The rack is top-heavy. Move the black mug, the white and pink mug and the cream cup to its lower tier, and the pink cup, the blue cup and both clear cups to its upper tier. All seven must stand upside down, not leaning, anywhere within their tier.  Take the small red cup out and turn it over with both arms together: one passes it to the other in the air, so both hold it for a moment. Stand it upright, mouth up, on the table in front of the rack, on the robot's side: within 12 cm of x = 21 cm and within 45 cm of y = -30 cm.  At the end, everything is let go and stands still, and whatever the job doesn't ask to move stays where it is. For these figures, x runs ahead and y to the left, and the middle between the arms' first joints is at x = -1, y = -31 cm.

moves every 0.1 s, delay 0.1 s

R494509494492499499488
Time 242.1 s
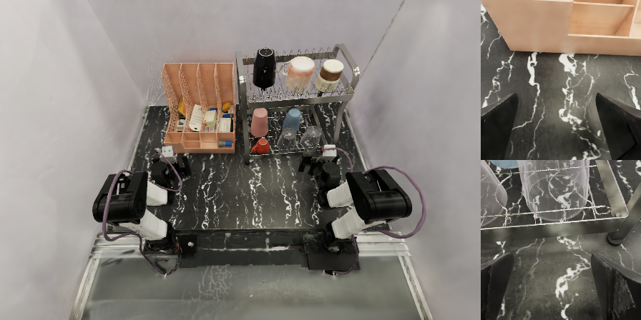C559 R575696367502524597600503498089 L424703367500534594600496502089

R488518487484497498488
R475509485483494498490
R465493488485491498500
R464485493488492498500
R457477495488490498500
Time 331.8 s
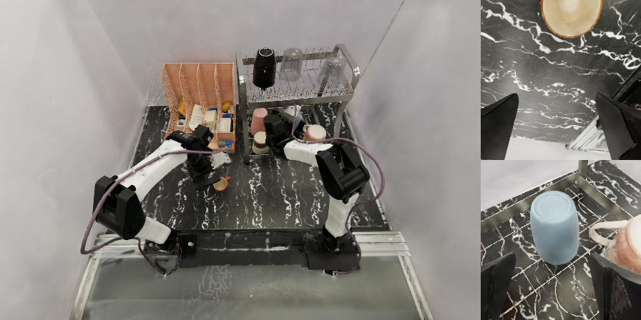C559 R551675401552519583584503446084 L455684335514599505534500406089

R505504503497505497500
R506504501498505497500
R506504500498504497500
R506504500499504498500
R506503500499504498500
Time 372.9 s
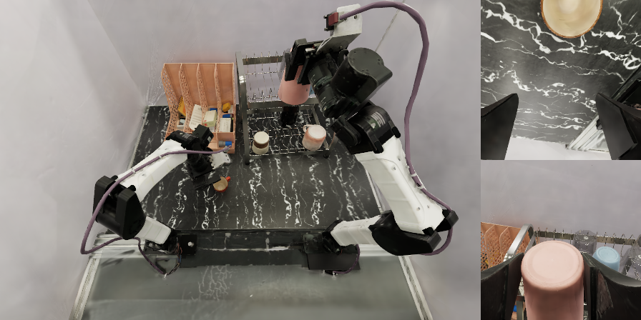C559 R534569372480483596598500520064 L455684335514599505534500406089

R480490539503493501490
R484488525504493502490
R487486523506494503490
R489485524508495504490
R489482531510495505490
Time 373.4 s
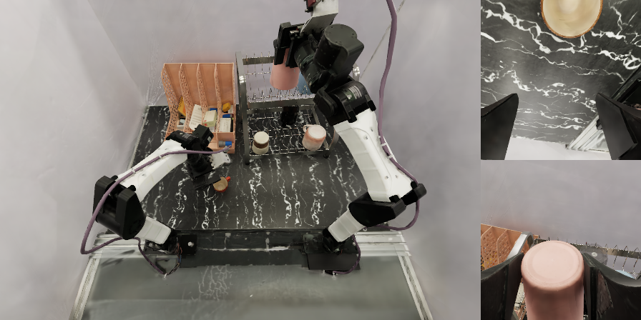C559 R529572388476486596597498524064 L455684335514599505534500406089

R490482526510496505490
R488491525509496505490
R488496521510496505490
R490492516511496506490
R491505512509496505490
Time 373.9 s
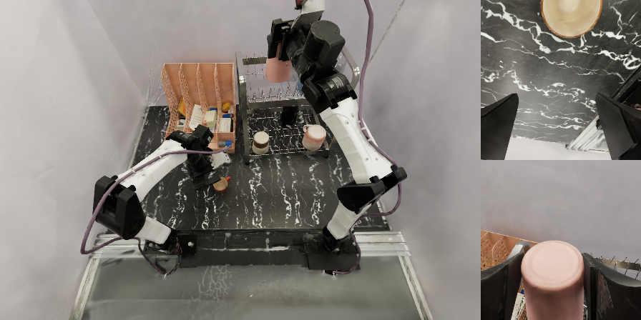C559 R526576400475483595597499525064 L455684335514599505534500406089

R491517509507496504490
R491522504505496503490
R495512495506497503490
R500491487509497505490
R503481483510498506490
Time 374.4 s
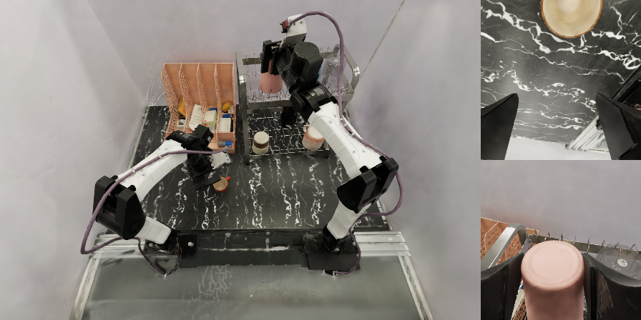C559 R523594406473488596596499527064 L455684335514599505534500406089

R502484484508498505490
R501485487507498504490
R500488489505498503490
R500491490504498502490
R500494490503498502490
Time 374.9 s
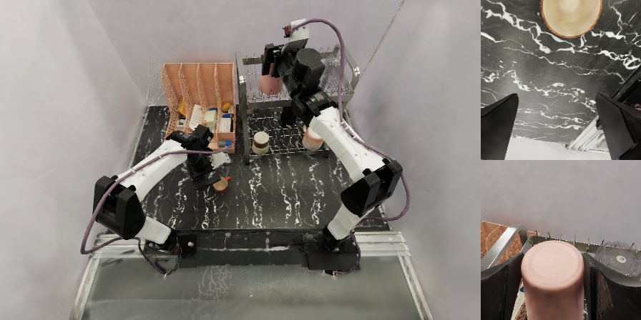C559 R523594405473485595596500527064 L455684335514599505534500406089

R500497490502498501490
R500500490
R499501491
R499501492
R499501493
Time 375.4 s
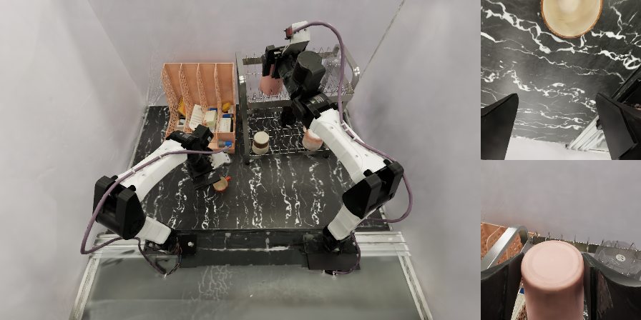C559 R524594404473483595596500527064 L455684335514599505534500406089

R498501493
R498501493
R498501493
R498501493
R498501494
R499501496
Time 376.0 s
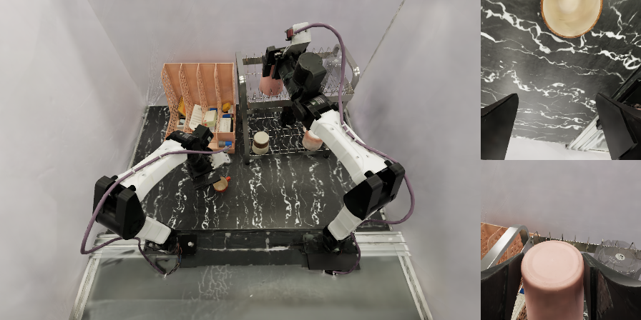C559 R524594403473483595596500528064 L455684335514599505534500406089

R499501498
hold
hold
hold
R500501500499500500526
R500501500499500500526
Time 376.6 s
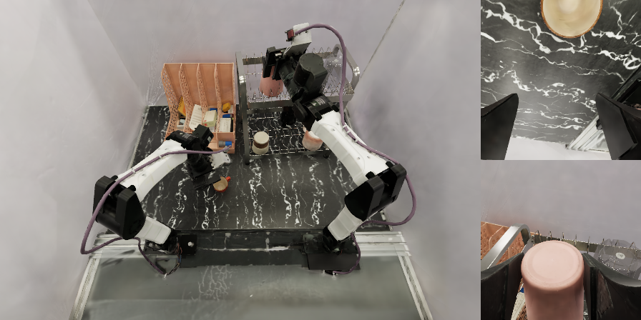C559 R524594403472482594596500528064 L455684335514599505534500406089

R500501500499500500524
hold
R501496500
R501495500
R501496500
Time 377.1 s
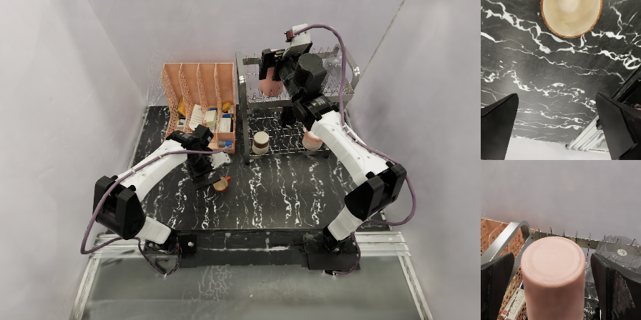C559 R524595403472485595596500529088 L455684335514599505534500406089

R503494493
R506493487501501500500
R511490474501502500500
R514489463500503500500
R514490459500503499500
R514489457499504499500
R514493459499505499500
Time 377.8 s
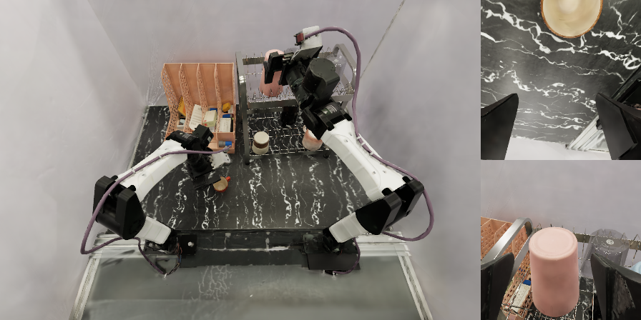C559 R528589389472482594596501528088 L455684335514599505534500406089

R514499464497506498500
R510506478496506497500
R508506483496505496500
R507509487496505496500
R505510486496504496500
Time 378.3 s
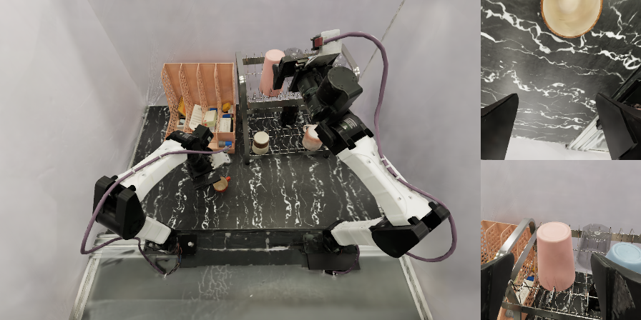C559 R532585377476481595597503525088 L455684335514599505534500406089

R505507485497504496500
R504505489498503497500
R503505492499503497500
R501508495498502497500
R500509496498502496500
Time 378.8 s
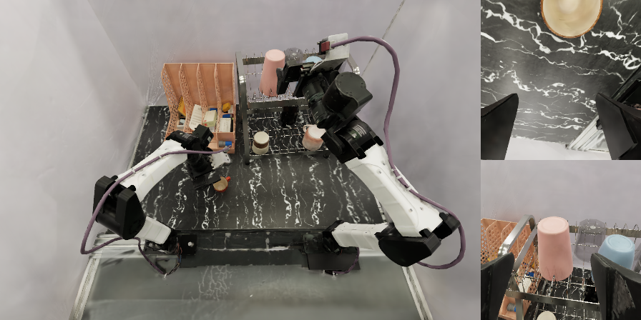C559 R534583371477481596597503524088 L455684335514599505534500406089

R499507496498502497500
R500505495498502497500
R500505495499502497500
R500507498498502497500
R499507500499502497500
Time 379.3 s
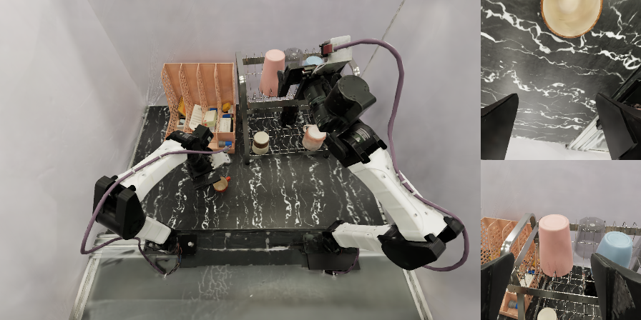C559 R535582368478481596597503524088 L455684335514599505534500406089

R498508502498502497500
R497509504498501496500
R497509504498501497500
R498509504498501497500
R498508504498501497500
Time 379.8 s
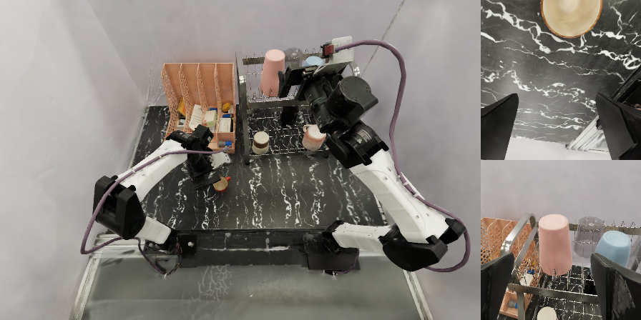C559 R535583368478481596597503523088 L455684335514599505534500406089

R497507504498501497500
R497506503
R497505503
R499502502
hold
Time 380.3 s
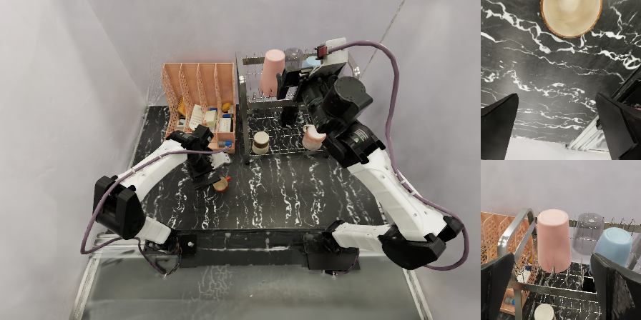C559 R534585369478484596598500522088 L455684335514599505534500406089

R501498500
R501498500
R501498499
R501498500
R501498500
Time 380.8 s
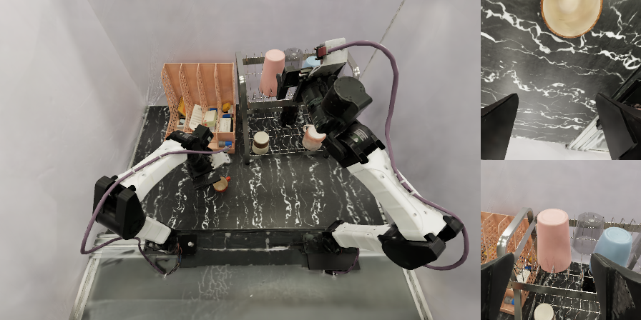C559 R534585369478484596598500522088 L455684335514599505534500406089

R501498499
R501498500
R501498500
R501498500
hold
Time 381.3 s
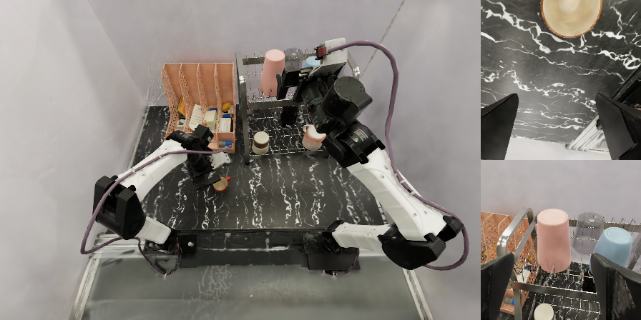C559 R534585369478484596598500522088 L455684335514599505534500406089

hold
R500498499
R500498499
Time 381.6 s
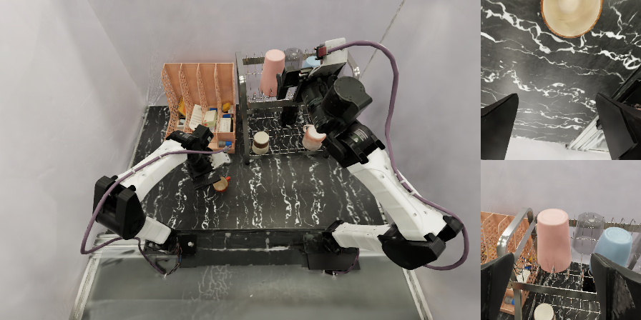C559 R534585369478484596598500522088 L455684335514599505534500406089

done
